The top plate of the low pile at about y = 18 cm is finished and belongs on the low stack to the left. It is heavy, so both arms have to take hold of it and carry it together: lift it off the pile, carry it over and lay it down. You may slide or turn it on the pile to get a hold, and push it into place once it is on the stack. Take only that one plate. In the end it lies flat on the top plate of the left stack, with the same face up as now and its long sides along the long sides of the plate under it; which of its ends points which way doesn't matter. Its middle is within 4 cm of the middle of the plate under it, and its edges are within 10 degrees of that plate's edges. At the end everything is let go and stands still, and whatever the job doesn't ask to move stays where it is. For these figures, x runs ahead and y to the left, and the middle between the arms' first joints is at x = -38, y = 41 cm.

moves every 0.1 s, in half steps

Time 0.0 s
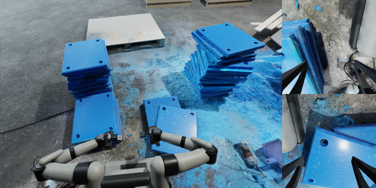C551 R519762348500600503492497600089e579676297 L433764339502600500506500400088e379678282

R495500508506496502500 L500498500
R491504507508494507500 L498498502
R482498527521486514500 L498494506
R475498538531480520500e505482480 L497492508
R466488552548476530500e508478469 L499486510e510474507
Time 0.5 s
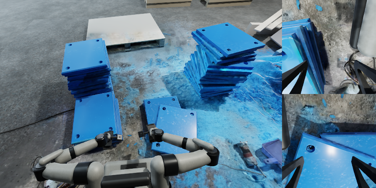C551 R513760356486596523481475595089e580676294 L433763339502600500507500400088e380677283

R465478564559476536500 L501484508e511468509
R473460572579480548500 L503476516
R477454568590482557500 L505472520
R510448561596496559500 L505472516
R521448544596500559500 L505472516
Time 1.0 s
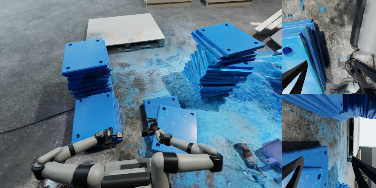C551 R508745375447540575496411545089e583680288 L433757342501600501506501400088e381672283

R518472523555504536500 L503482512e512478507
R556474506569512539500e532746372 L503482510e512474507
R545510487550508532500e517730377 L501488508
R581494488579518546500e447826322 L505478516
R633498466595530549500e354882275 L505476514
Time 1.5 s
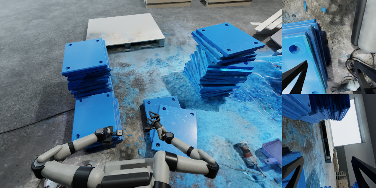C551 R509733385442497582518402509089e584707283 L434752345501600501506500400088e383668284

R707510463601550548500e227904281 L505468518
R797548450578578528500e179830310 L505468518
R844568431559592512500e158750374 L505470516e514474507
R865600393524600496500e208668384 L507468517e516472507
R869636361493604487500e269602391 L507466519
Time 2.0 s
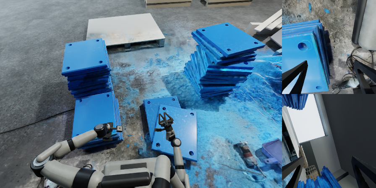C551 R544726381468454583525412460089e553752260 L434745349501600501507500400088e385663285

R840668323459598483500e329546377 L507468519
R754664314441576488500e398502382 L507468519
R628628341442540496500 L505468518
R566594373452522498500 L507468519
R561610360450524498500e451478432 L507472515
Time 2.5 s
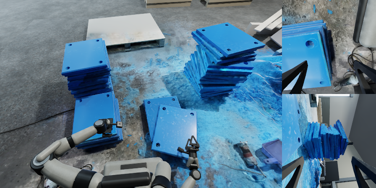C551 R594757342513495599500400495089e530754236 L435737354501600501507501400088e387661286

R549634351450524504500e444480446 L507476513
R532638364459520507500 L505478510
R521632379465516507500 L505480510
R511610409477512506500e472500498 L505484508
R503594432484508505500e477510516 L506488506
